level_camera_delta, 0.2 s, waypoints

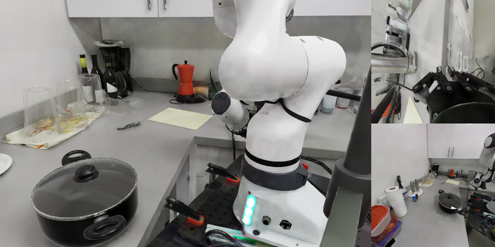R 291 455 931, 55 63 55, -10 70 -71, 26. Camera 491, 0 38 92, 100 0 0

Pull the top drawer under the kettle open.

R546548500505498509499
